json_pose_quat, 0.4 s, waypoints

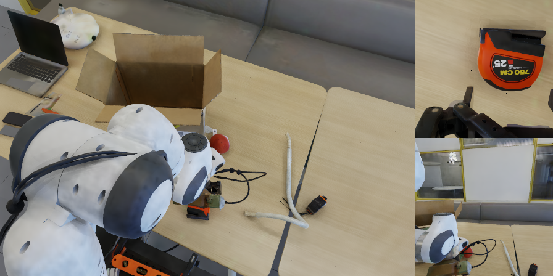R 420 -23 63, -2 -3 -100, -32 95 -3, 84. Camera 85 -210 1043, 48 23 -85, 42 -91 0
{"arm": {"position": [0.420, -0.023, 0.063], "rotation": [0.011, 0.162, -0.987, 0.014], "gripper": 0.084}}

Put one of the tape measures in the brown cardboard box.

{"arm": {"position": [0.415, -0.026, 0.037], "rotation": [0.011, 0.160, -0.987, 0.014]}}
